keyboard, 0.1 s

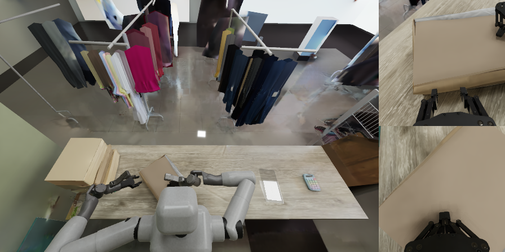R -144 1095 318, -72 69 7, 9 -1 100, 0. L -359 1067 352, 68 57 46, 57 -1 -82, 41. Camera 1214, 1 78 63, 100 -1 0

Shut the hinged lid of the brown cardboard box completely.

L> x1
